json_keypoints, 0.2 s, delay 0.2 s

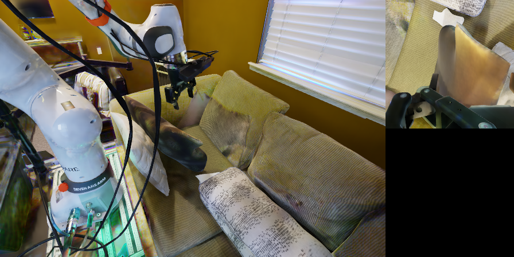R 381 144 548, 18 2 -98, -90 -40 -18, 88. Camera 100 -475 919, 37 72 -59, 89 -46 0
{"arm": {"points": [358.8, 141.8, 666.0, 429.6, 166.1, 557.7, 332.3, 122.9, 538.5]}}

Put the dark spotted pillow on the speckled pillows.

{"arm": {"points": [355.1, 138.2, 669.7, 426.3, 165.1, 562.3, 330.8, 118.7, 541.8]}}
